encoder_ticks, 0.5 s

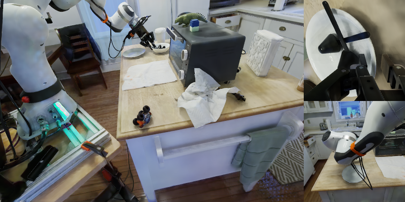R joints 34 63 -20 -64 -23 121 17, 749 157 31, 20 -56 -80, -28 76 -59, 27. Camera -32 -646 390, 52 60 -61, 69 -71 -11
2438,2762,1815,1315,1792,3424,2244,27

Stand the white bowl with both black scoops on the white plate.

2443,2758,1812,1309,1789,3419,2246,26
